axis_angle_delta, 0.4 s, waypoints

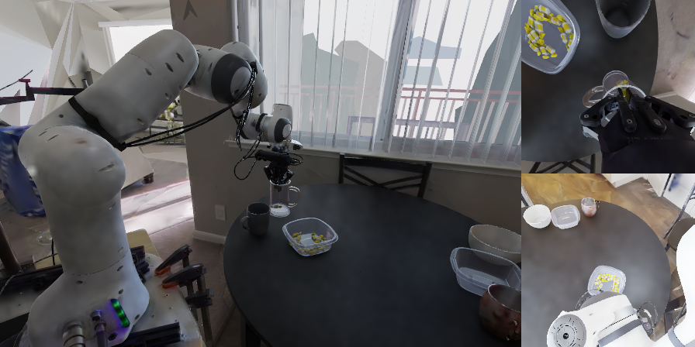R 663 282 122, -2 1 -100, -40 91 2, 14. Camera 21 -518 611, 53 76 -38, 82 -57 1

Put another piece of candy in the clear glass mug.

position: 1.5 0.3 0.2; rotation: -0.21 -0.93 0.31 1.5; gripper: 0.0
